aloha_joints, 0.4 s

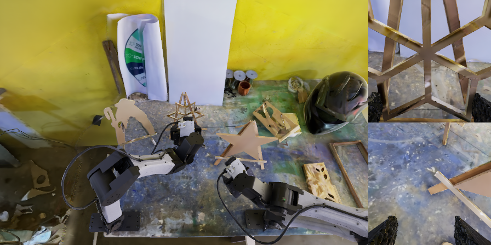R joints 69 39 31 -40 28 17, 152 -140 140, 65 37 -66, 60 -79 14, 53. L joints -54 105 54 22 -51 -22, 370 21 133, 95 0 -31, -1 -100 0, 80. Camera -101 25 955, 51 0 -86, -2 -100 -1
[-0.945, 1.830, 0.950, 0.384, -0.885, -0.390, 0.85, 1.202, 0.677, 0.537, -0.701, 0.485, 0.296, 0.57]

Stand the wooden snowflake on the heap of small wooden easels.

[-0.930, 1.876, 0.951, 0.443, -0.864, -0.369, 0.71, 1.202, 0.677, 0.537, -0.701, 0.485, 0.296, 0.57]
